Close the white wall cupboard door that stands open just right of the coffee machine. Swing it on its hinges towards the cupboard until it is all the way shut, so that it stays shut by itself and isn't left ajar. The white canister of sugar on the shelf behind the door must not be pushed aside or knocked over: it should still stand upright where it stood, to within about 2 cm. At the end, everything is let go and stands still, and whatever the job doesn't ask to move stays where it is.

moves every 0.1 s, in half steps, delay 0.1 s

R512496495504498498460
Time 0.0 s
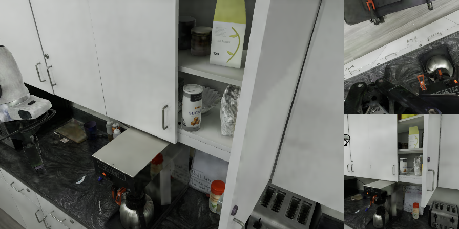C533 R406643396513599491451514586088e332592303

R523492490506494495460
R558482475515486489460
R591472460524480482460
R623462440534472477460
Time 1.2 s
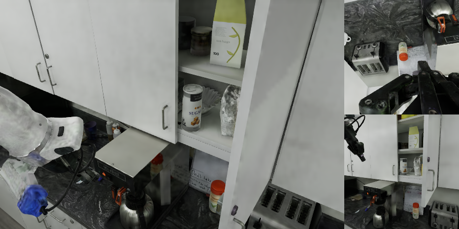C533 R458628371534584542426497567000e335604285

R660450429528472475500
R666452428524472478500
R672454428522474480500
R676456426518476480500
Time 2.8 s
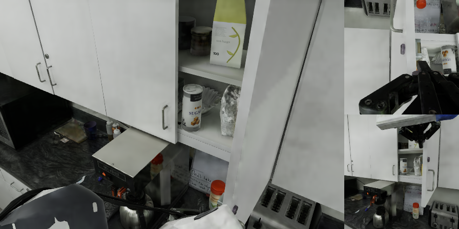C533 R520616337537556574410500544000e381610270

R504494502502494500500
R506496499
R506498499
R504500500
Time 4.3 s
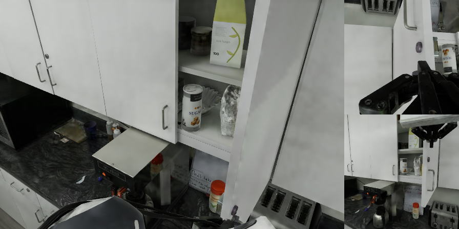C533 R533616336531555578407499537000e396611274

R584498563494486501500
R560498565494490501500
R542500560492494499500
R520504544492498499500
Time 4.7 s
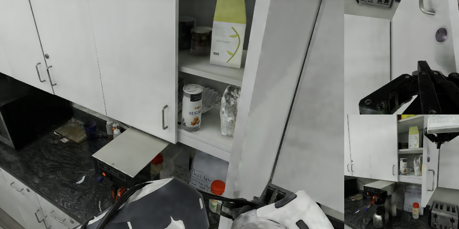C533 R543615348524554581404499530000e410612280

R505510532492500501500
R490512519492504501500
R479514514492506501500
R467514517494506501500
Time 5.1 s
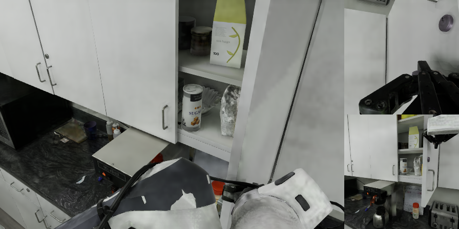C533 R542614354522555581404500527000e412611281

R458514524496506500500
R443514535496508500500
R432514544498508502500
R416514564500508502500
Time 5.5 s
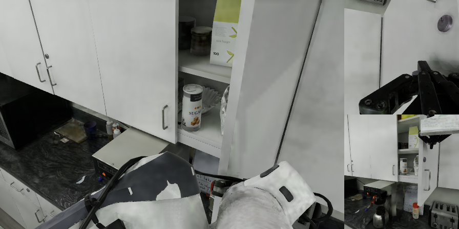C533 R536614358522555581404501526000e408610280

R401514581502508500500
R393514600504508500500
R386514615506508499500
R387514627510508499500
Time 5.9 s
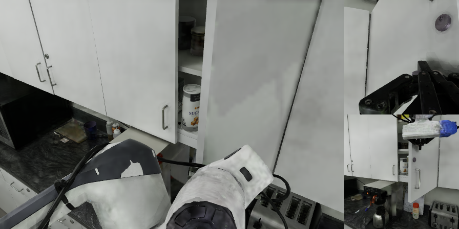C533 R524614369524554581404501528000e400609277

R392514634512508497500
R399512642514506497500
R403508647516506497500
R412506653516504499500
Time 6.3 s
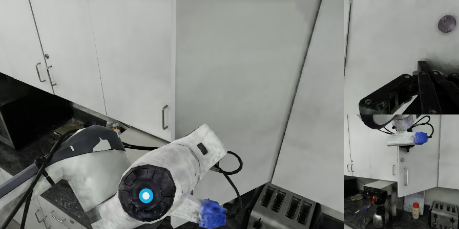C533 R512615389527550583405502530000e395607276

R420506654516504499500
R434504659516504499500
R445500664516504497500
R455500669516504497500
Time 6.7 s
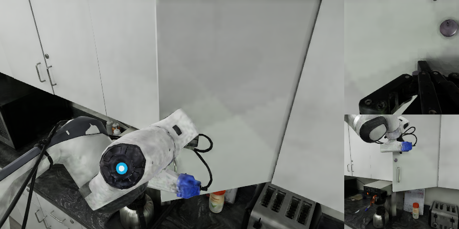C533 R505615410529543585405502531000e399604280

R467500670516504499500
R482500670516504499500
R493498667514504499500
R507496660512504499500
